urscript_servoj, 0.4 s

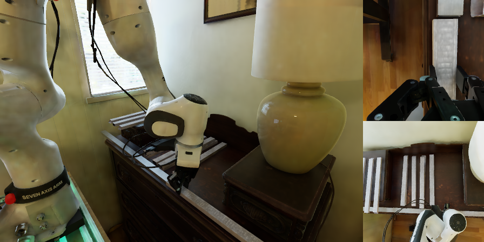R joints -44 15 14 -151 12 159 48, 355 -183 12, -2 16 -99, 100 1 -1, 32. Camera 5 -563 463, 64 69 -35, 73 -68 -1
servoj([-0.7719, 0.2535, 0.2429, -2.6276, 0.2023, 2.7774, 0.8459])
rq_move(162)

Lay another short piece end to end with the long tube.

servoj([-0.7580, 0.2630, 0.2402, -2.6325, 0.2051, 2.8142, 0.8728])
rq_move(121)
